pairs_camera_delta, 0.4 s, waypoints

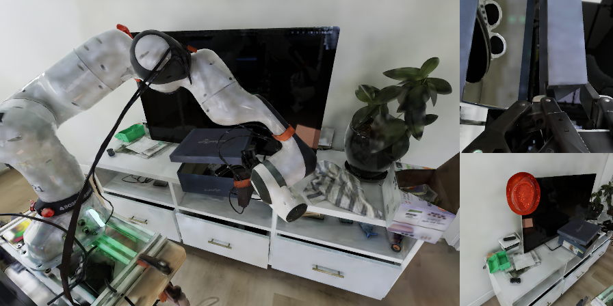R 58 13 873, -35 -43 83, -11 -86 -49, 32. Camera 906, -5 -83 -56

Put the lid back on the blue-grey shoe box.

position x=+14 y=+21 z=-2 rotation rx=-0.4 ry=+0.3 rz=-1.2 grip=-32
